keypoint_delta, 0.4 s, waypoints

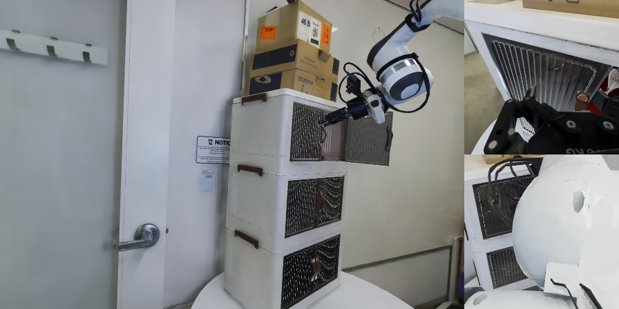R 320 -90 848, -80 44 40, 45 0 89, 87. Camera 628, 0 4 100, 100 -5 0

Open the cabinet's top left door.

R502502468497496505507496509
